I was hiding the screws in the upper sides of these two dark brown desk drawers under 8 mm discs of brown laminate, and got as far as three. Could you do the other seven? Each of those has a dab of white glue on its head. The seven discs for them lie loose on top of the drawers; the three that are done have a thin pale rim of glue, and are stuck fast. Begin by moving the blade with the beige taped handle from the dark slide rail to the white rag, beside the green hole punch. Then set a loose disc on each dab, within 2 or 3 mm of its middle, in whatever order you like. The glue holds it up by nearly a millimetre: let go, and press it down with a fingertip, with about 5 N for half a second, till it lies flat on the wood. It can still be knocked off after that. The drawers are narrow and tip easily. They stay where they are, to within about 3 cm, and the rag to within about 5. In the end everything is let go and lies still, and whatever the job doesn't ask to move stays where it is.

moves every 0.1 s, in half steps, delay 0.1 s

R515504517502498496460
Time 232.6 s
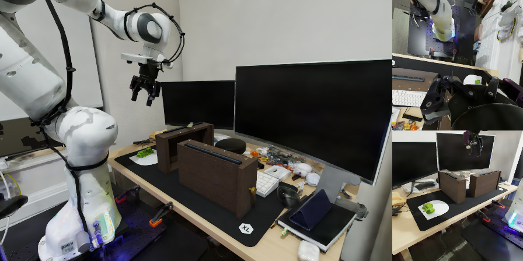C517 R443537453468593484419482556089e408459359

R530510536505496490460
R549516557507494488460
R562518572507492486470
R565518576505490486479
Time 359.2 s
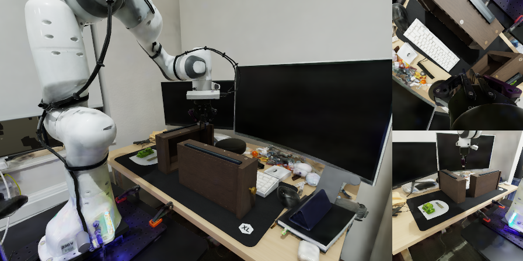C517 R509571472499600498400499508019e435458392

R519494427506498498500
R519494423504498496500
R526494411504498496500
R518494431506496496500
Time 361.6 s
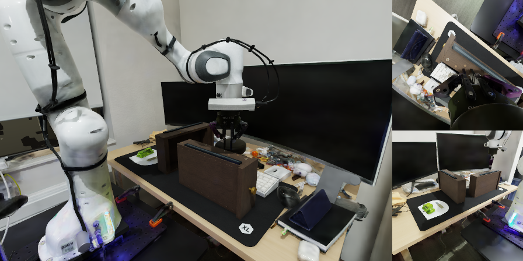C517 R529572415498600498401499517019e429456375

R503512484506500496500
R503510490
R502510494
R502510496504500498500
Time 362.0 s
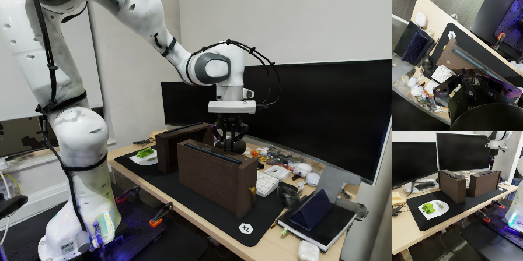C517 R530573413499600498402499518019e429456374

R502508496
R502506496
R504504498
R504504498
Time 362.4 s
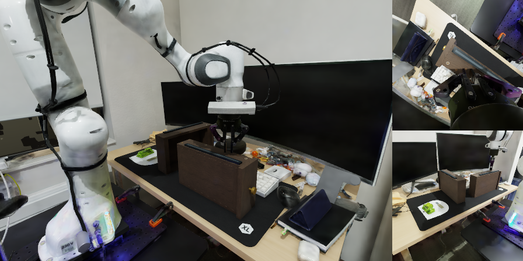C517 R529574413499600498402499519019e429456374

R502504498
hold
hold
hold
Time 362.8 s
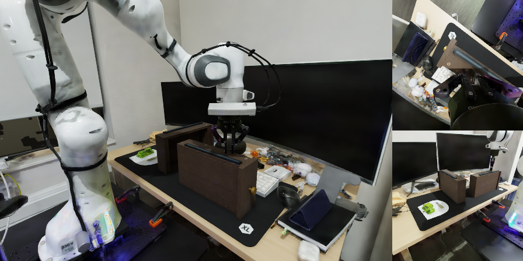C517 R530574413500600499402500519019e429456374

R498498504
R498498504
hold
hold
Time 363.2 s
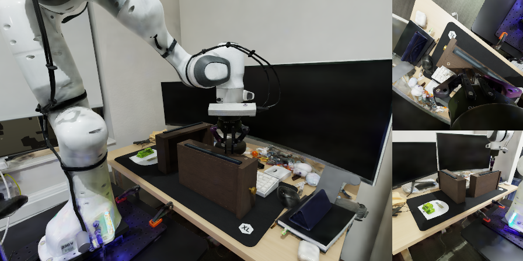C517 R530574413499600500402499518019e429456374

hold
R500504500
R500510500
R500516500
R500518500
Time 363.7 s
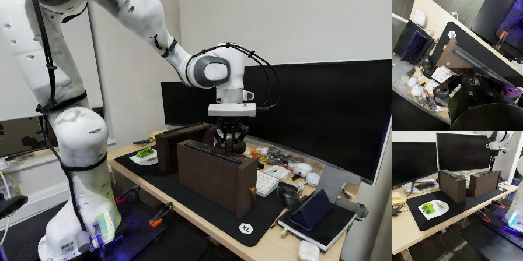C517 R530575413499600500402499518019e429456374

R500516500
R502512500
R502508500
R504506500
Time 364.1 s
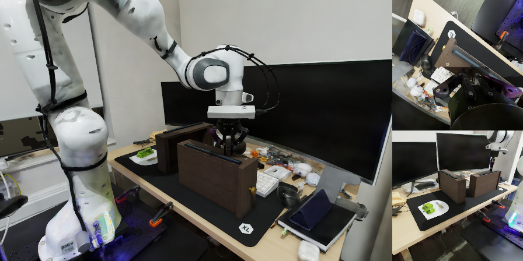C517 R529576413500600500402499518019e429456375

R504506500
R502504500
R502504500
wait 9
R502502500500500500480
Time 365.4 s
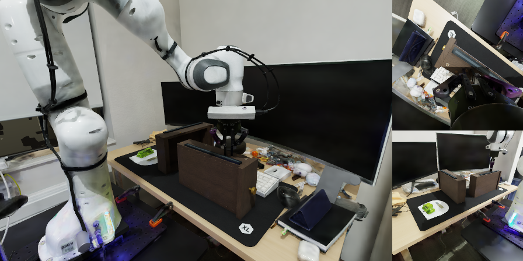C517 R529576413500600500402499518019e430456375

R502502500500500500481
R500502500500500500484
R494502502500500502494
R494502502500500502494
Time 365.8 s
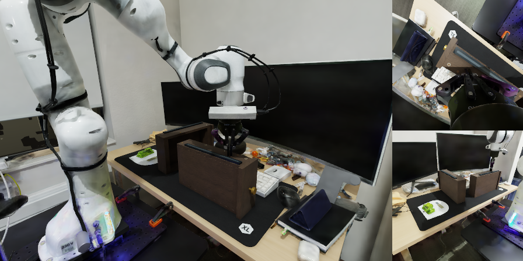C517 R531576413500600500402500519006e430456375

R494502502500500502494
R494502502
R494502502
R494502502
R494502502
R494488504
R494472504
R489464521500496502494
R484458537500492502494
R481456545500492502494
R482458537500494502494
R480468531500494502494
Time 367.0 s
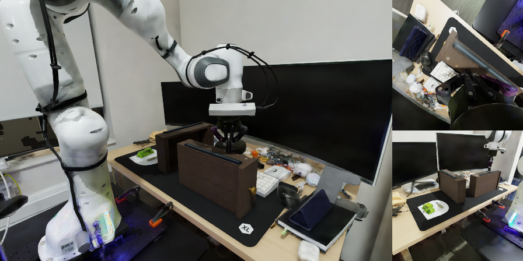C517 R530575418500600500401500515006e430456376

R481476523500494502494
R481480521500494502494
R483484519500494502494
R485488515500492502494
